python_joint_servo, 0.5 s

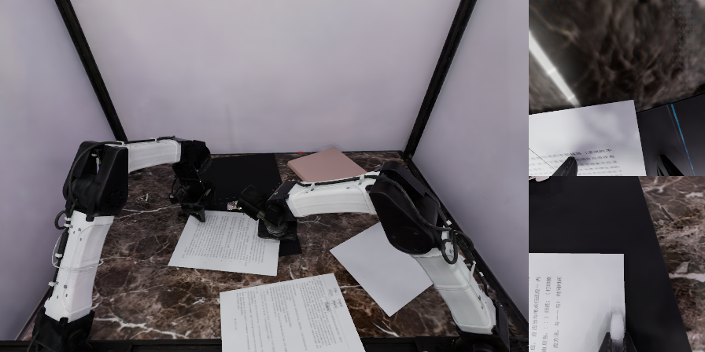R joints 60 133 101 -44 28 61, 329 -25 16, 50 -7 -86, -12 -99 1, 8. L joints -21 132 107 -63 13 -93, 409 204 15, -8 -22 -97, 95 -30 0, 59. Camera -185 2 657, 77 1 -64, 0 -100 -2
right.servo_j([1.055, 2.317, 1.765, -0.770, 0.489, 1.064])
right.gripper.move(0.008)
left.servo_j([-0.367, 2.306, 1.875, -1.092, 0.230, -1.627])
left.gripper.move(0.059)

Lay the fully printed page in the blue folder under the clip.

right.servo_j([0.958, 2.263, 1.695, -0.655, 0.400, 0.807])
right.gripper.move(0.000)
left.servo_j([-0.379, 2.350, 1.852, -1.115, 0.240, -1.631])
left.gripper.move(0.058)
